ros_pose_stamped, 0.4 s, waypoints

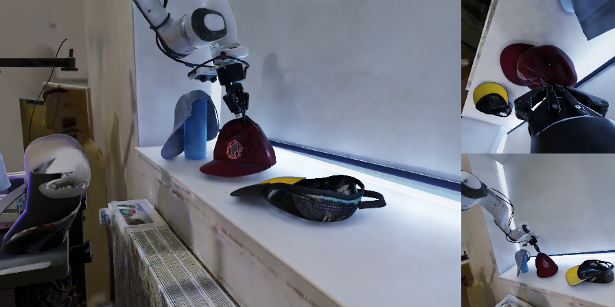R 663 64 135, 18 -20 -96, 75 67 0, 6. Camera 207 -916 250, 39 90 -19, 92 -39 1
pose: {position: {x: 0.6628, y: 0.0642, z: 0.1350}, orientation: {x: 0.406, y: 0.904, z: -0.053, w: 0.123}}
gripper: {position: 0.0065}

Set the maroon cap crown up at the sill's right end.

pose: {position: {x: 0.6610, y: -0.0101, z: 0.1986}, orientation: {x: 0.405, y: 0.905, z: -0.056, w: 0.117}}
gripper: {position: 0.0000}
